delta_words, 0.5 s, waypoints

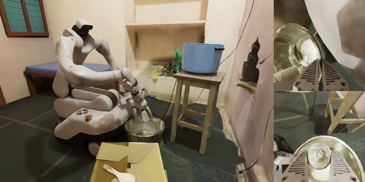R 73 566 1009, 34 89 31, 76 -7 -64, 84. L -14 643 1057, 24 89 -39, -44 46 77, 10. Camera 899, 0 34 94, 100 0 0

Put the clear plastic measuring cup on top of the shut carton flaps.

R right 1 up 15 away 1 tipaway 0 close 3 L right 0 tipaway 0 close 10
